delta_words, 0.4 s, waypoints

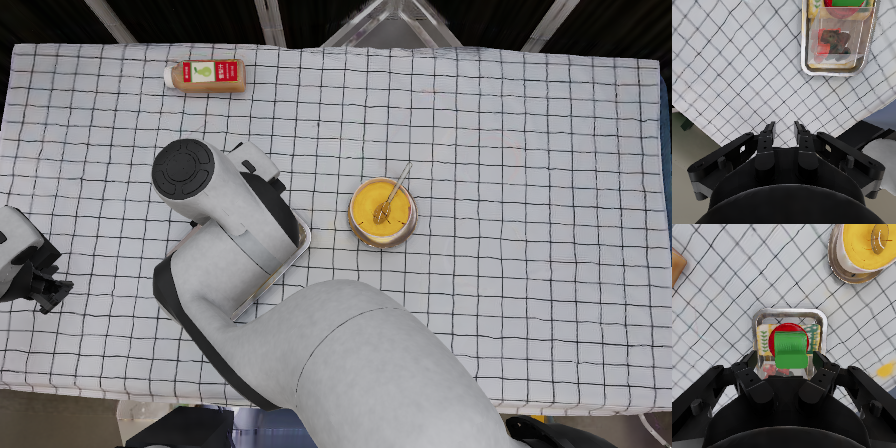R -158 790 147, 0 100 3, 70 2 -71, 85. L -446 738 39, 0 100 0, 72 0 -69, 30. Camera 911, 0 99 17, 100 0 0

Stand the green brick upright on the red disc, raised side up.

R right 99 up 69 near 15 tipnear 2 ccw 1
